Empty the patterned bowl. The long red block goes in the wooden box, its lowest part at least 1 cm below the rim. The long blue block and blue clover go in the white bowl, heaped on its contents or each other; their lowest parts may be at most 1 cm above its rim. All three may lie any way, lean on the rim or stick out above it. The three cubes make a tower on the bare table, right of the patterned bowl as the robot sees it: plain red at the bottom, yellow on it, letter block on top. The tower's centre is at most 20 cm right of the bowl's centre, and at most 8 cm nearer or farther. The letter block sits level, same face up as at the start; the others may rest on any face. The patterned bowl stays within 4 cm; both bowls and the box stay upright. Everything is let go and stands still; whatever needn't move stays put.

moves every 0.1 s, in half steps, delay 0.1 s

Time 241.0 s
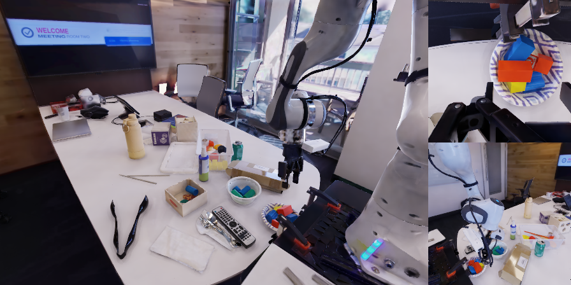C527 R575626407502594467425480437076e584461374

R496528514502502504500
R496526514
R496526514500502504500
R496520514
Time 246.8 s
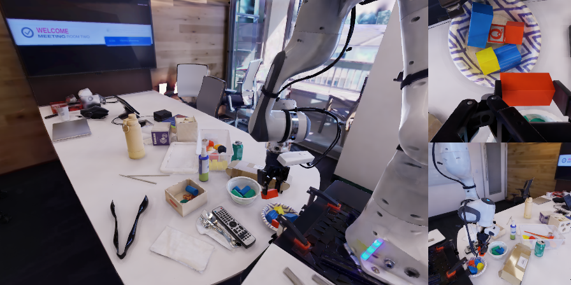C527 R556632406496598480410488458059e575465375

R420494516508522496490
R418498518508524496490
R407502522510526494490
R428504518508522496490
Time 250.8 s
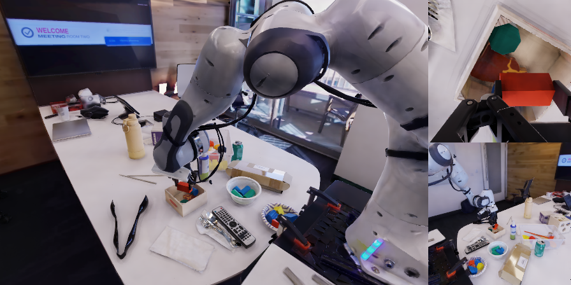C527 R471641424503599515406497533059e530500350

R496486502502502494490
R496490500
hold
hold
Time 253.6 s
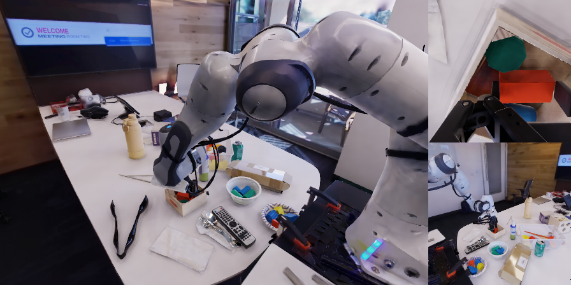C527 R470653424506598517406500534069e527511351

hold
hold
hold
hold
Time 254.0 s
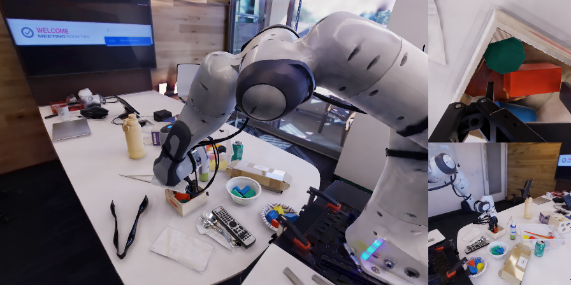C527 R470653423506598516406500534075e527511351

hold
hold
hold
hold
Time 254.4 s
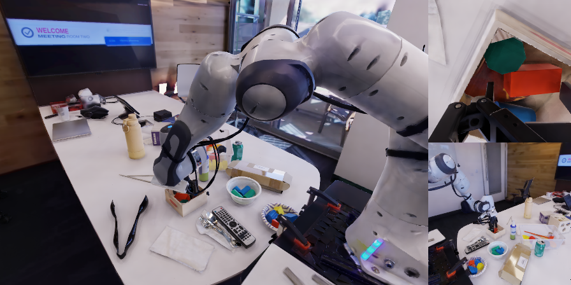C527 R470653423506599516406500533075e527510351

R502470500
R502442498498498498500
R522412494488492498500
R548386487476486495500
R583404476470484493500
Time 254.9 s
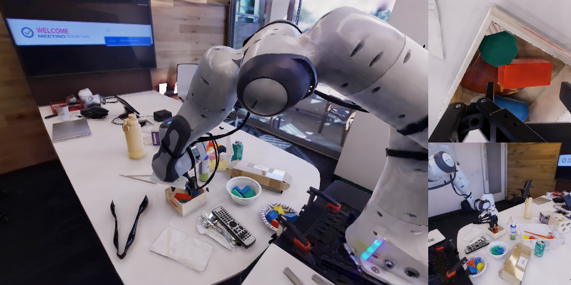C527 R469648424504599515405499531075e528507352

R605430466468486493500
R617458457470486495500
R619478449470486495500
R617486445472486495500
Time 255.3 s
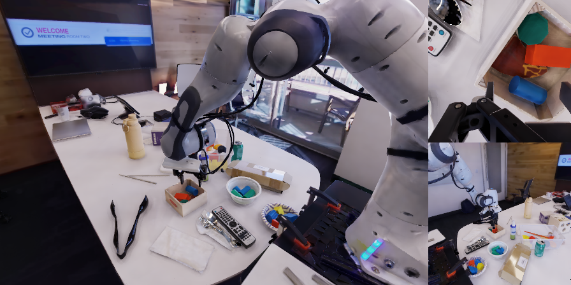C527 R481639424505600503403504523075e534495358

R613484447472486495500
R611482448474486495470
R609478450472488497470
R609478450472488497473
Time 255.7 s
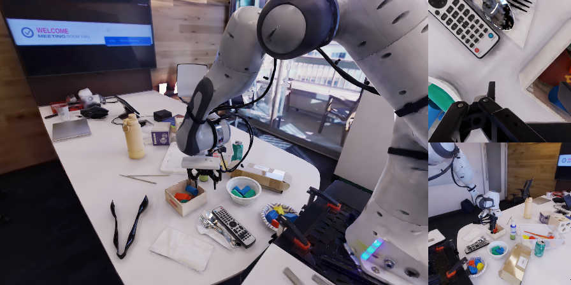C527 R496640420507599492401508514068e540489363

R609476452472488497482
R609476452472488497491
R607476452472488497500
R607478452474488497500
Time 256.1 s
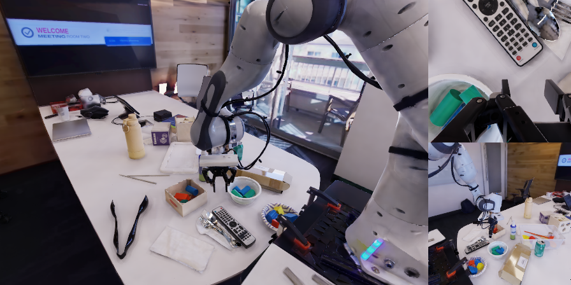C527 R511640416509598481401511506045e546484368

R607478452474488497500
R607478452474488497500
R607478454474488495500
R607478456474486495500
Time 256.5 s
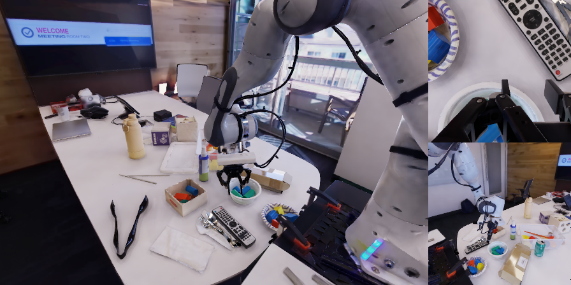C527 R526640412511595471401511498045e551481372

R607478456474486495500
R609478458474486495500
R611478460474484493500
R613478463474484493500
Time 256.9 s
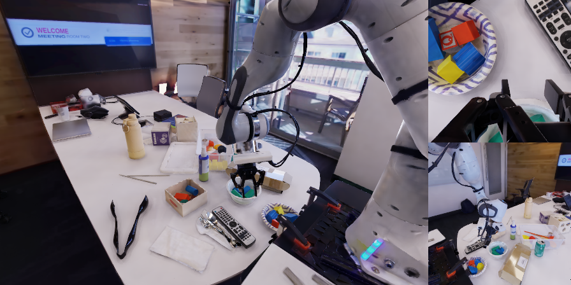C527 R540640408513591461401510491045e555479376

R613478465476484493500
R615478467476484493500
R611478466478486494500
R587476472482490492500
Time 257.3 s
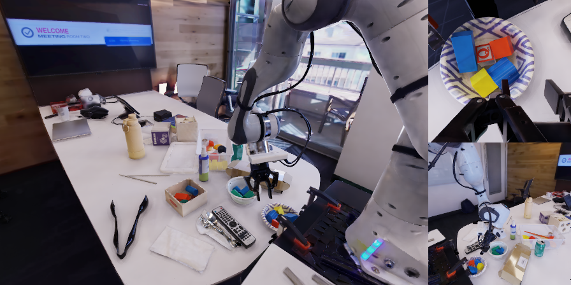C527 R554640404517586452402509482045e559479380

R577480476484490492500
R567484477486490492500
R562488479486490492500
R560490481488492492500
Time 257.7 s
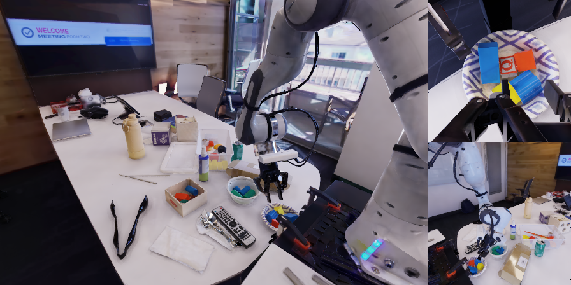C527 R563639402519583447403508477045e561479382

R556492483488492492500
R552494485490494492500
R548494487490494492500
R546494489492494490500
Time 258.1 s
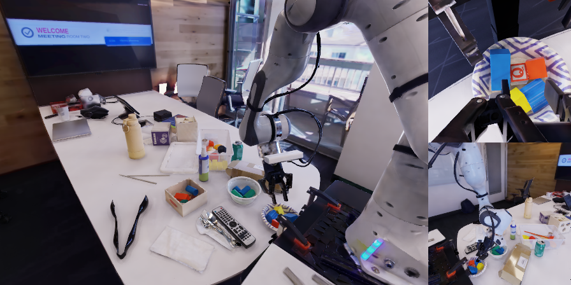C527 R567639401520581445404506475045e562479383

R546494489492494490500
R546492489492494490500
R540492489492496490500
R536490491494498492500
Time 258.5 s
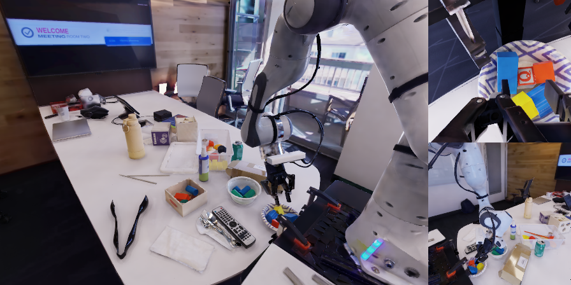C527 R570640400521580444404506473045e563480384

R530490493494498492500
R528488493494498492500
R528488493494498490500
R526488493496498490500
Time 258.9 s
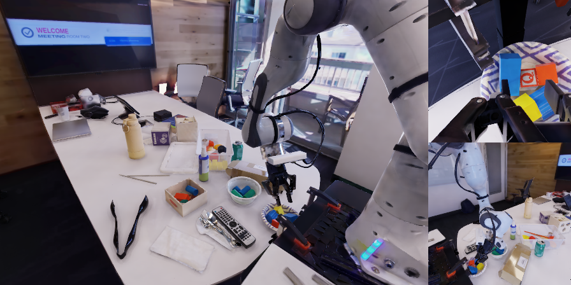C527 R571640400522579443404506472045e563480385

R522492496498498492500
R514494498500500494500
R506496498
R502496498
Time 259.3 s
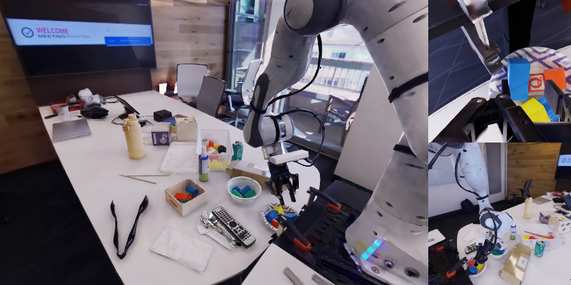C527 R574639399524578442405508471045e563480385

R498498498
hold
hold
hold
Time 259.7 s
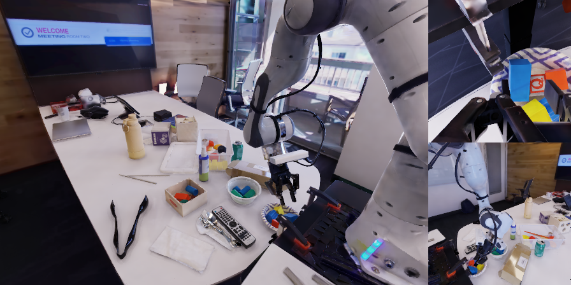C527 R574639399525577442405509472045e563480385

hold
hold
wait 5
R498500504506494508500
R498502508512488516500
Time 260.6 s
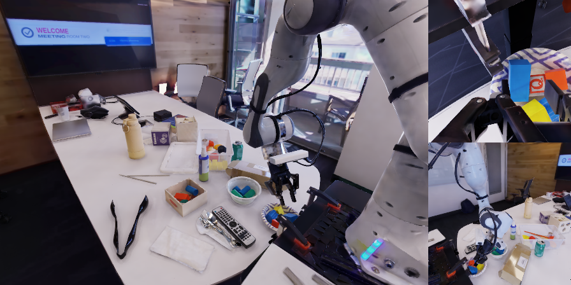C527 R574639399525578442405509471045e563480384

R500504512516480522500
R500504510517478526500
R500522496519476528500
R502540484519476530500
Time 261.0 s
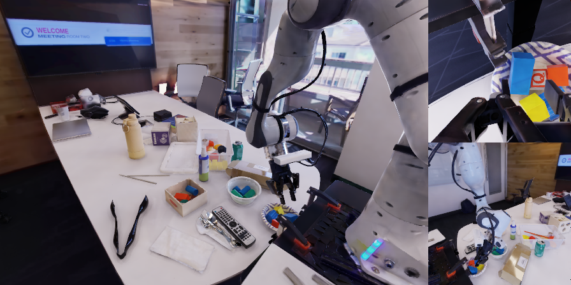C527 R575639401523583450407504464045e564478383

R505554472513484524500
R507560468508492516500
R504556478504498510500
R502554488502498508500
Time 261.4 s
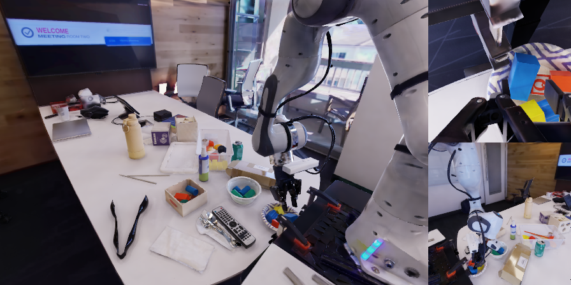C527 R576644397520588457410499456045e566477384

R500546494502500506500
R498540498502500506500
R496534500502500506500
R496530500502500506500
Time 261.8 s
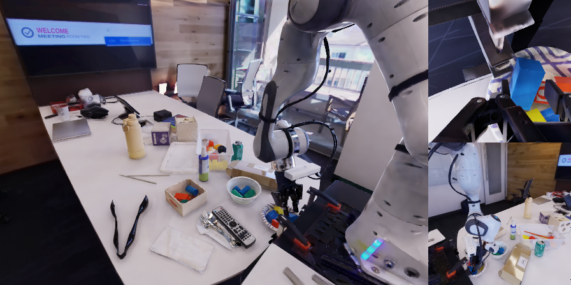C527 R577648395520588457410498456045e565480386

R496526502502500506500
R496524504502502506500
R496522504502502506500
R496522504502502506500
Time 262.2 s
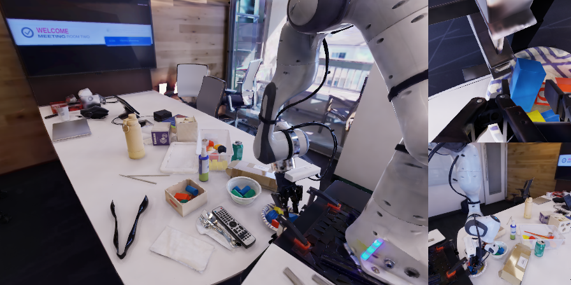C527 R577649394519588457410498456045e565481387

R498520504
R498514504
R496510504500500502460
R494504506500500500460
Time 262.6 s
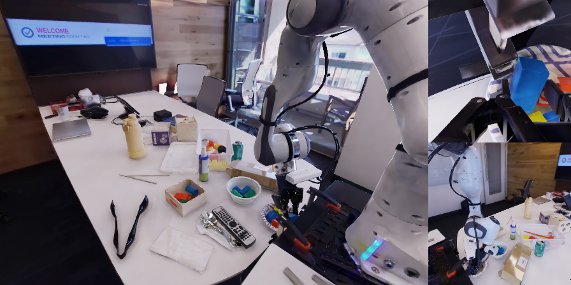C527 R577651394517589458410496456043e566482389

R494500504500500500460
R498500502500500500467
R498498502500500500470
R498498502500500500470
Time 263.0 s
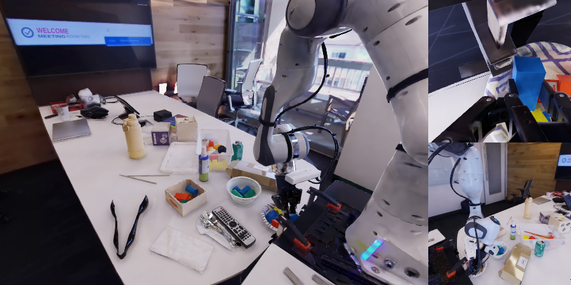C527 R576652395517589458410496456030e566483389

R498498502500500500470
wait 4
R492474506
R486450512502498500490
R478412522512496506490
R474378521522494510490
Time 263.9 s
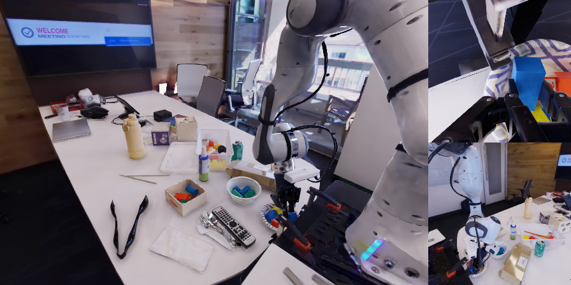C527 R575650397516590460410496456030e566481387

R463368529530492515490
R455370535536490519490
R453404541534490517490
R455438543532490515490
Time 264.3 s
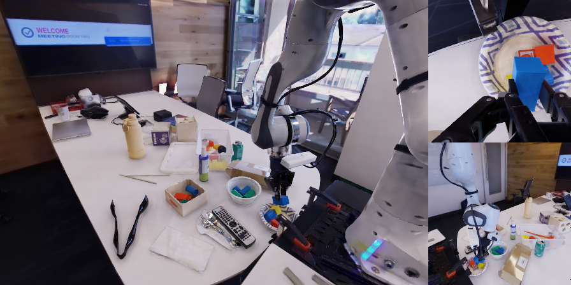C527 R566636406509596473412495453030e571469378

R459468543528490513490
R457488545526490511490
R455496549526490511490
R453498555524492513490
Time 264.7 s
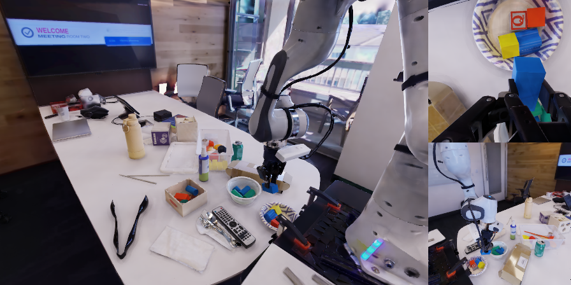C527 R557630415503599489415496448030e573465374

R451506563524492513490
R448514567524492513490
R453520563524492513490
R467522545516494508490
